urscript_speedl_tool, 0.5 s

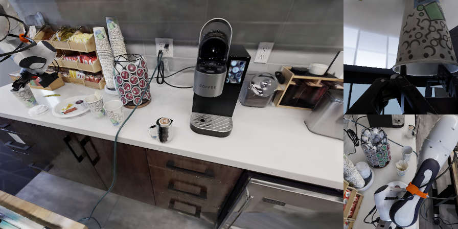R -885 355 736, -78 62 -10, 13 1 -99, 50. Camera 473, 0 60 80, 100 1 0

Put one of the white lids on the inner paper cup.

speedl(in_tool([0.000, 0.000, 0.000, 0.00, 0.00, 0.00]), a=5)
rq_move(111)
